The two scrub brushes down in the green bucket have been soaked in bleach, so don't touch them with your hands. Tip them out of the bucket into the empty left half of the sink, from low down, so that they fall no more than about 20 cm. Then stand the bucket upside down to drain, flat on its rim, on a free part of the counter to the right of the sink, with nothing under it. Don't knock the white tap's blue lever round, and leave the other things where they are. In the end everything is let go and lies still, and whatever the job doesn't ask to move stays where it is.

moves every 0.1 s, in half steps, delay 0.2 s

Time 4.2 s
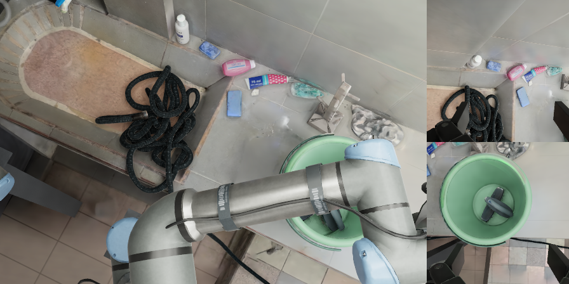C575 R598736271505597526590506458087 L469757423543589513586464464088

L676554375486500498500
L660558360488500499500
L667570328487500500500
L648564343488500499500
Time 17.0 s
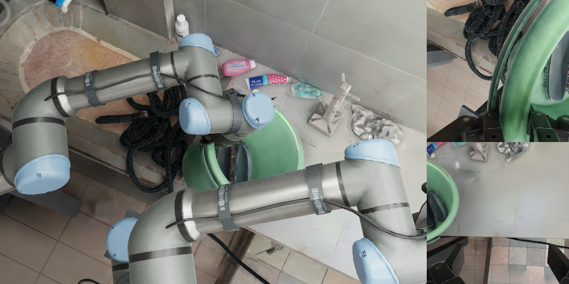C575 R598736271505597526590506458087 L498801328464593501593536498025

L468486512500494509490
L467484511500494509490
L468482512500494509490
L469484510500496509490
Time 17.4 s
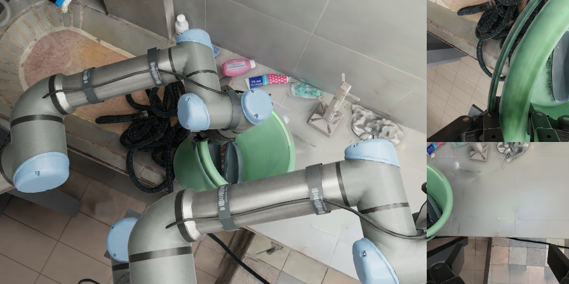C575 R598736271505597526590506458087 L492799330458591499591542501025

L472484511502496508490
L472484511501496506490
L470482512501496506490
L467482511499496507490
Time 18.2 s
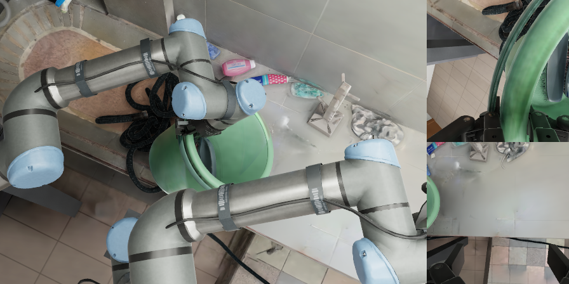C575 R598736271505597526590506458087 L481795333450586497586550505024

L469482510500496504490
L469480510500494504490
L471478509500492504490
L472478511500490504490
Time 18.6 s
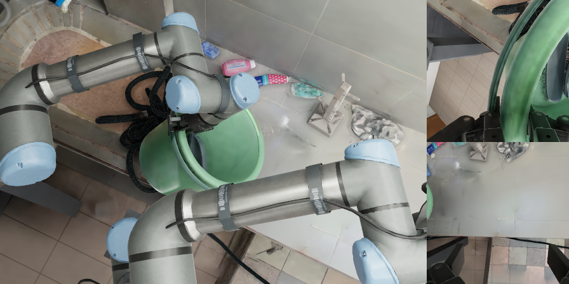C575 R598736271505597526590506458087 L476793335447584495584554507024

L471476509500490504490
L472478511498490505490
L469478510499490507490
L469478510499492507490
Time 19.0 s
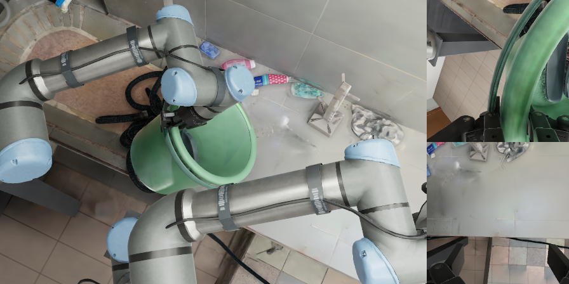C575 R598736271505597526590506458087 L471790337444582491581557512024

L475480507500492504490
L456466514497482508490
L437454520496468515490
L423444525495460518490
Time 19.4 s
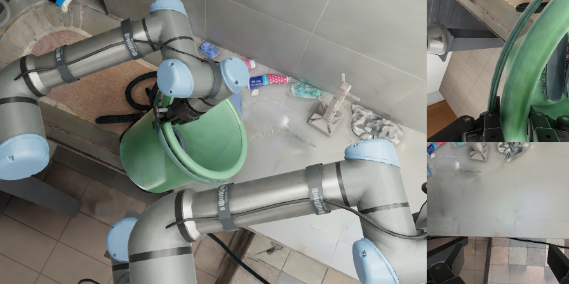C575 R598736271505597526590506458087 L466787338441580487578560517024

L435448521494458516490
L448452515494458511490
L458454513494456511490
L468458508495456509490
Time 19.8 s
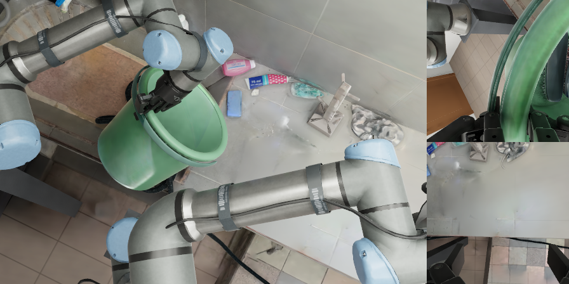C575 R598736271505597526590506458087 L454778342439572468564569533024

L475460507495456509490
L484466503495464504490
L490472502495470504490
L496482500498484501490
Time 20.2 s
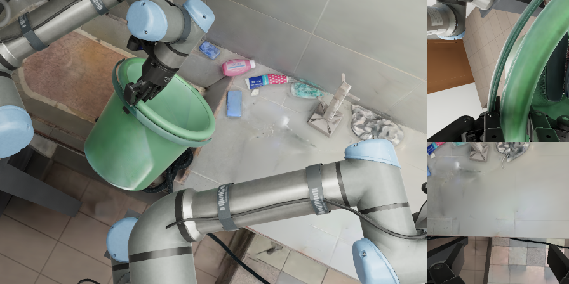C575 R598736271505597526590506458087 L450772344446568450549574546024

L497490499498492501490
L497494499
L499496498
L497496499
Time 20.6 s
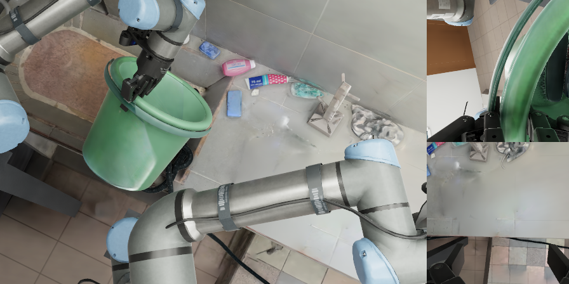C575 R598736271505597526590506458087 L449770344449567445546575548024

L497496499
L497496499
hold
hold
hold
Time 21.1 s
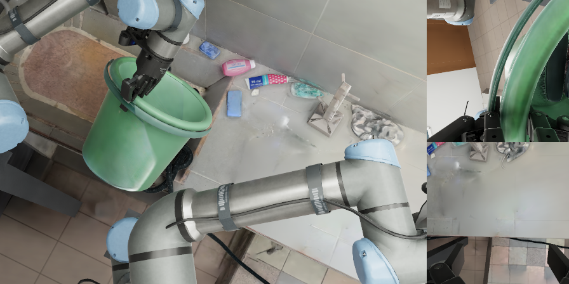C575 R598736271505597526590506458087 L449770344449567445546575548024

hold
L497500503500498500490
L492504512498490501490
L483506525495482503490
L473510537488470503490
L462512546486462502490
L455518554483452501490
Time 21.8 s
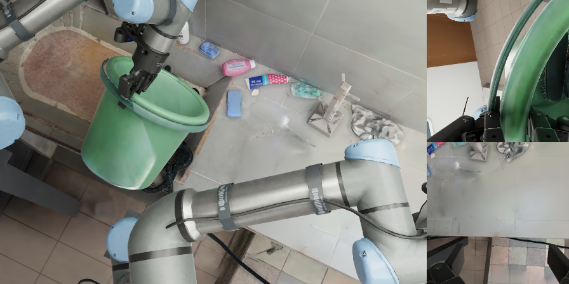C575 R598736271505597526590506458087 L446771347454564438540577550024

L447520557481446502490
L441524558478440501490
L436528556477434502490
L434532553476430500490
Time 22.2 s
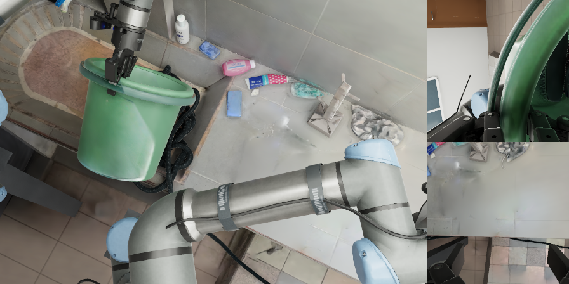C575 R598736271505597526590506458087 L437774357477555419522584550024

L436536547475428498490
L438538542476428496490
L440540537476426496490
L444544531477428498490
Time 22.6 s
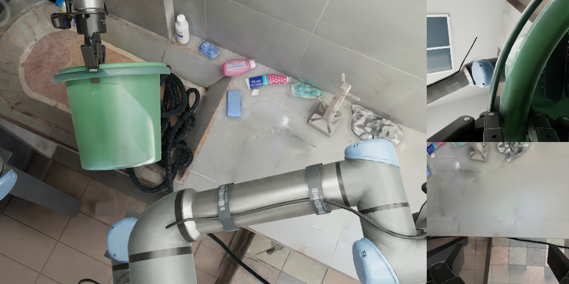C575 R598736271505597526590506458087 L425780366517541410502591542024

L448546526479430497490
L455546523480434496490
L463544519481438493490
L470542516484444494490
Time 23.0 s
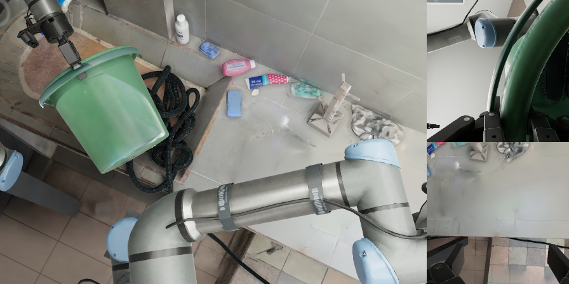C575 R598736271505597526590506458087 L415788371556528422488596526024

L475538514487452495490
L481532511489460496490
L486524509492470497490
L492516506495482498490
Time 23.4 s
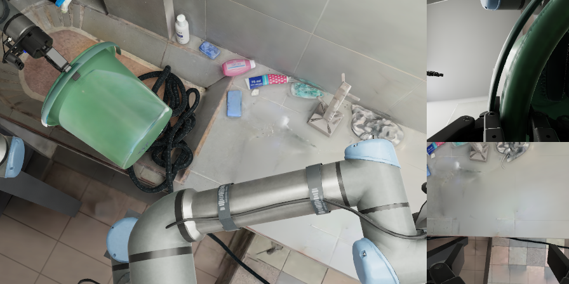C575 R598736271505597526590506458087 L410795373579519442485598513024

L496508502497492499490
hold
hold
hold
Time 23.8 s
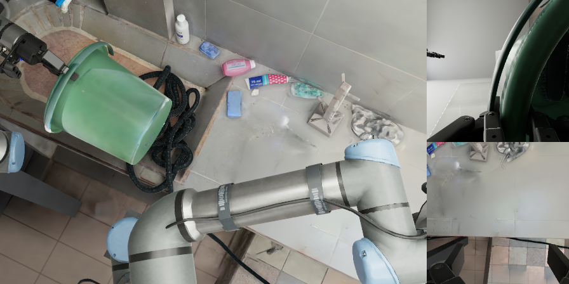C575 R598736271505597526590506458087 L409797374584517448485598509024

hold
L494502507
L481510520495502498490
L459520539488504492490
L435530554480506485490
L416532565476506478490
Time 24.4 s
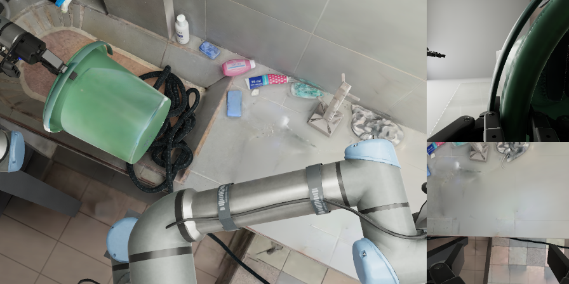C575 R598736271505597526590506458087 L406799377583515447487599507024

L400532569475504470490
L389528569474502463490
L383526565474498459490
L385522560477496455490
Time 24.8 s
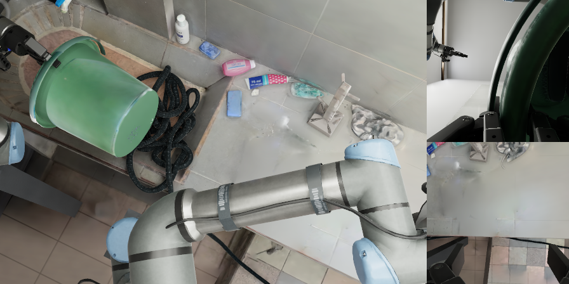C575 R598736271505597526590506458087 L389805389582492444504600492025

L393518550481492458490
L413514536486492465490
L444508522490494478473
L476504509495498489473
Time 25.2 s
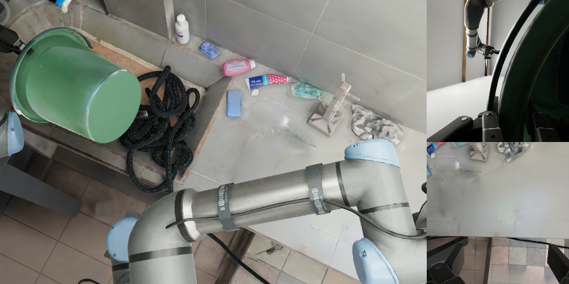C575 R598736271505597526590506458087 L370808399579464450530593480028

L492500502498500496473
hold
hold
hold
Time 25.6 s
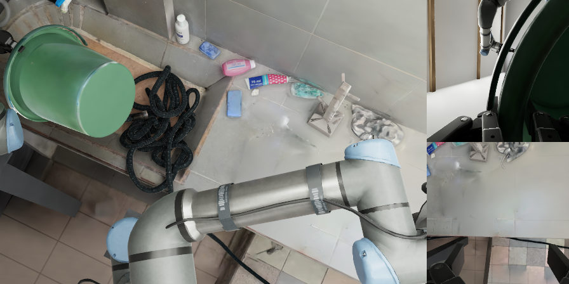C575 R598736271505597526590506458087 L367809400578460452535592479028

hold
hold
hold
hold
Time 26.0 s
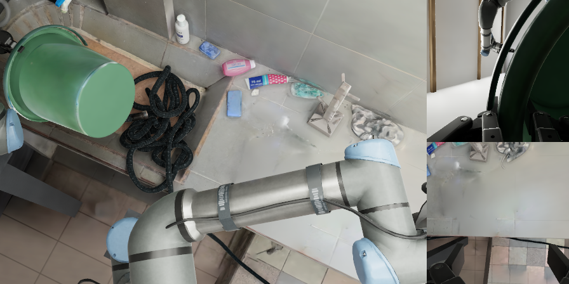C575 R598736271505597526590506458087 L366809400578459452535591479028

hold
hold
L515488491503502505490
L531476481504502509490
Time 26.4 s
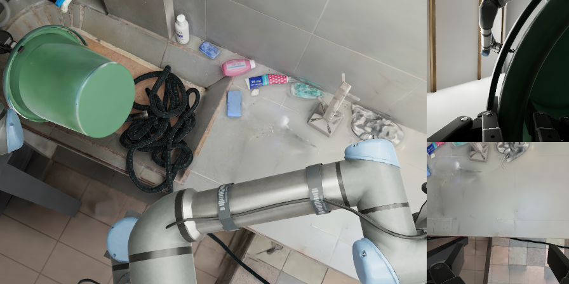C575 R598736271505597526590506458087 L366809400577459452535591479028

L555458466509502514490
L564452462509502515490
L577442451513504518490
L582438449512504521490
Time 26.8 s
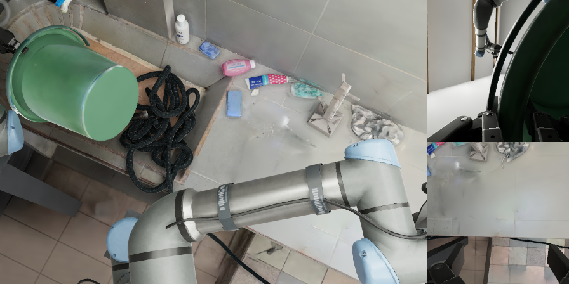C575 R598736271505597526590506458087 L374803395580467449528594482028

L587434444515502522490
L587434444515502522490
L586434443514502520490
L586434443513502518490
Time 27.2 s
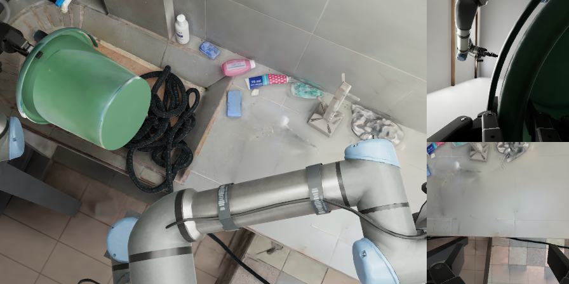C575 R598736271505597526590506458087 L389791386582482446515598490028

L585434441509502514490
L585434441507502510490
L582434440505502506490
L581434441505502506490
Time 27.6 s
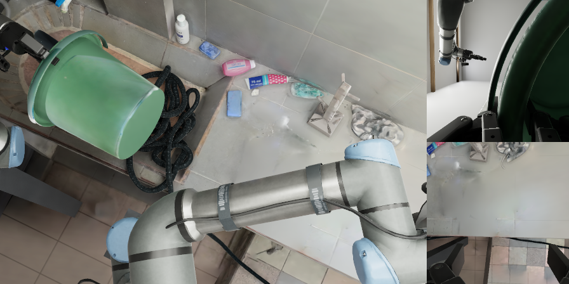C575 R598736271505597526590506458087 L405779375582493444506600496028

L579434437504502505490
L581434436504500505490
L580434434504500505490
L577434433
